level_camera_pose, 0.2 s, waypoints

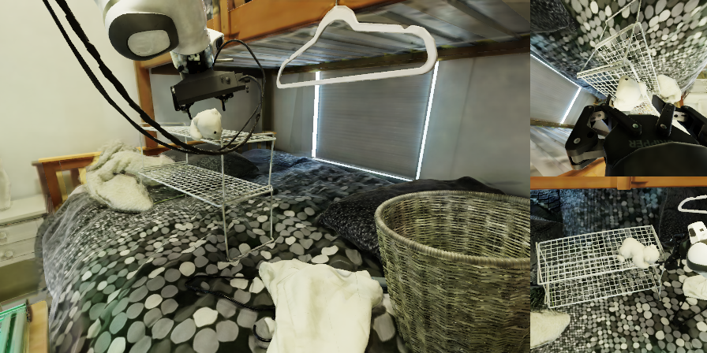R -160 47 754, -3 71 70, -94 21 -25, 88. Camera 487, 0 29 96, 100 1 0
R460512438497571570406521475088

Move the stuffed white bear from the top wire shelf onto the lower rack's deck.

R460511439497571571406521474088
